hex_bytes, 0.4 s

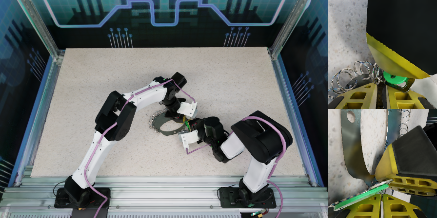R 110 924 473, -47 49 73, -24 -87 42, 3. L 80 936 494, 46 87 -18, -40 2 -92, 12. Camera 953, -1 86 50, 100 1 0

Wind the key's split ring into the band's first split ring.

7FA804800800800800FFF8067F57FE800800800DE7
